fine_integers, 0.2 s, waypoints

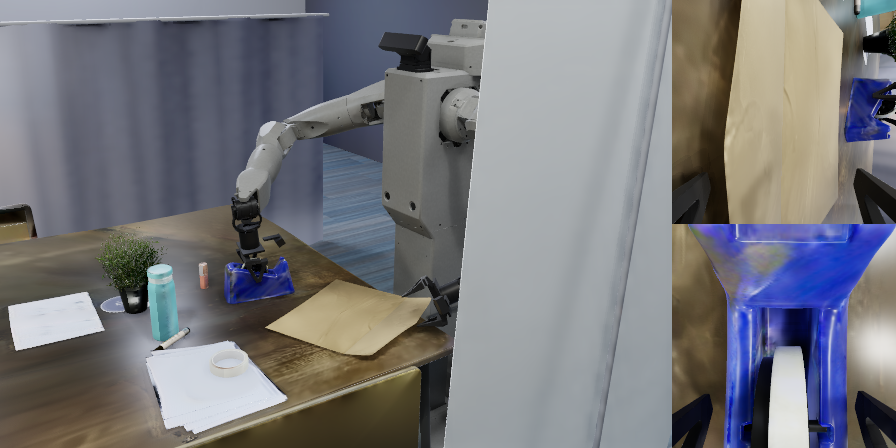R 549 -181 73, -9 2 -100, 26 97 0, 89. L 292 255 59, 69 -55 -48, 22 -47 85, 89. Base. Head 0 58. Camera 1379 1458 895, -53 -77 -34, -82 57 0
54880,-18079,7337,-4017,-30209,-126,8933,29212,25492,5900,20289,6968,6813,8935,0,0,0,1,10178

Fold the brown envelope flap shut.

54945,-17750,6782,-3999,-30239,-226,5578,31025,24555,5623,20216,7094,6979,8910,-9,-14,3,0,10193
